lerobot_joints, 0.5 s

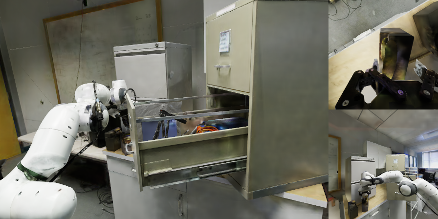R joints 23 47 4 -53 -9 105 53, 728 313 137, 13 -5 -99, 43 90 1, 77. Camera -181 -571 569, 81 54 -23, 54 -84 -6
{"j1.pos": 22.7, "j2.pos": 47.3, "j3.pos": 4.3, "j4.pos": -53.3, "j5.pos": -9.3, "j6.pos": 104.9, "j7.pos": 53.0, "grip.pos": 94}

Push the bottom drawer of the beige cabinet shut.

{"j1.pos": 31.2, "j2.pos": 32.0, "j3.pos": 0.3, "j4.pos": -63.8, "j5.pos": -25.5, "j6.pos": 90.4, "j7.pos": 47.2, "grip.pos": 77}
